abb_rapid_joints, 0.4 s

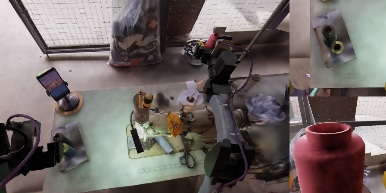R joints -15 119 110 9 0 0, 618 -398 366, 96 -26 0, -26 -96 0, 93. L joints 12 76 97 -84 7 10, 268 269 306, 47 -2 -88, 0 -100 2, 93. Camera 106 -7 852, 50 -11 -86, -13 -99 5
T_ROB_R: MoveAbsJ [-15.2,119.4,110.4,9.2,0.0,-0.1], vmax, fine, tool0;
T_ROB_R: g_MoveTo 93.0;
T_ROB_L: MoveAbsJ [12.3,75.8,97.4,-84.2,6.8,10.4], vmax, fine, tool0;
T_ROB_L: g_MoveTo 93.0;

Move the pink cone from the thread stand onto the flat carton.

T_ROB_R: MoveAbsJ [-15.2,119.7,110.4,8.4,-0.5,0.0], vmax, fine, tool0;
